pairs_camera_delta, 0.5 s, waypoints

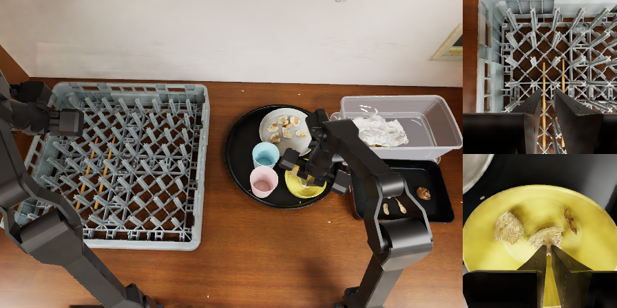R 219 84 820, -8 54 84, 89 42 -18, 4. L -434 -67 712, 0 7 100, 100 3 -1, 13. Camera 805, -1 -44 -90

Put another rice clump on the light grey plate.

R: position x=+0 y=-14 z=-15 rotation rx=+6.1 ry=+2.4 rz=-1.5 grip=+35 | L: position x=+0 y=+0 z=+0 rotation rx=+0.1 ry=+0.0 rz=+0.0 grip=+1
